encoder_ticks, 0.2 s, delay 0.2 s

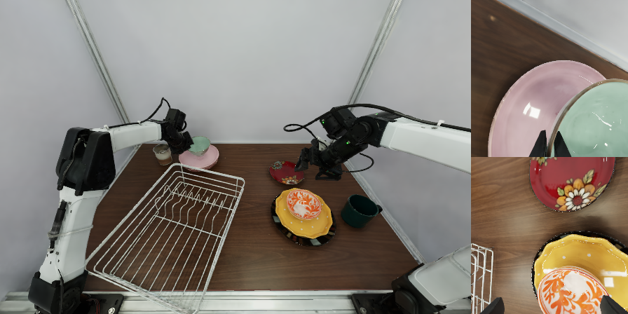R joints 22 89 78 -55 -11 34, 325 -237 175, 30 32 -90, -12 -92 -36, 78. L joints -18 134 113 -31 -7 -40, 582 237 92, 62 -8 -78, 31 -89 34, 6. Camera -87 6 582, 77 0 -63, 0 -100 0
2296,3059,2932,1419,1924,2434,78,1846,3568,3339,1692,1970,1587,6

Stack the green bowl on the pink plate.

2296,3059,2932,1419,1924,2435,79,1846,3612,3382,1637,1954,1535,21
